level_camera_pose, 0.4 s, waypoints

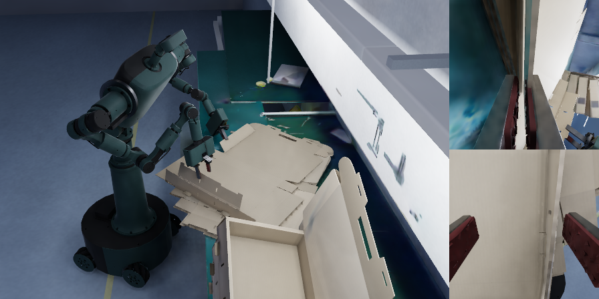R -91 1137 1484, 15 97 -17, -61 -4 -79, 58. L 4 1224 1891, 43 49 -76, 41 -86 -32, 4. Camera 1277, 0 56 83, 100 0 0
R477784621515597483439496421058 L501806723543549424541414468004

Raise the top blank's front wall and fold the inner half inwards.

R482786622514598487438499421066 L501806723542549424542415469000
